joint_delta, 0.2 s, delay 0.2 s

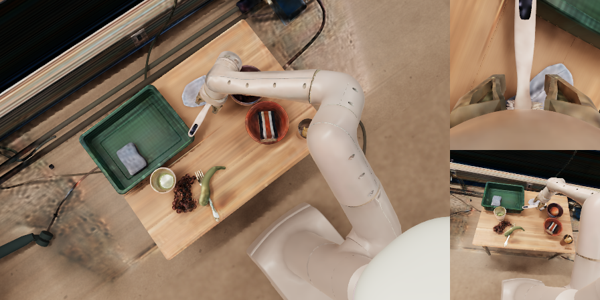R joints 4 54 27 66 -8 57 -88, 682 -37 73, 3 31 -95, 91 39 16, 73. Camera 398 120 1348, 9 -8 -99, -63 -78 1

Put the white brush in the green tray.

R508526500503490474507460
